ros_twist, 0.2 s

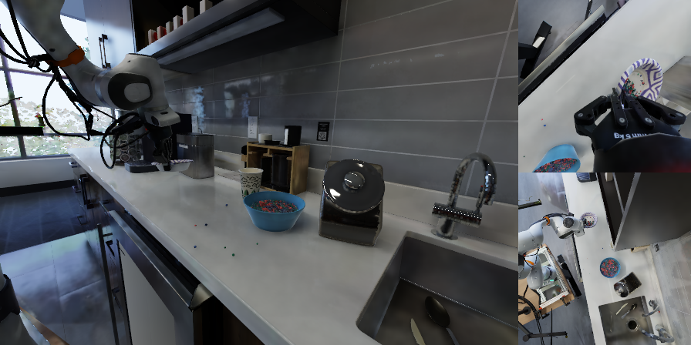R 484 179 275, 29 14 -95, 78 54 32, 12. Camera -8 -443 433, 86 45 -23, 47 -88 3

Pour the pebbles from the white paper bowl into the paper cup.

twist: {linear: {x: 0.015, y: -0.080, z: 0.031}, angular: {x: -0.10, y: 0.02, z: 0.01}}
gripper: {position: 0.000}
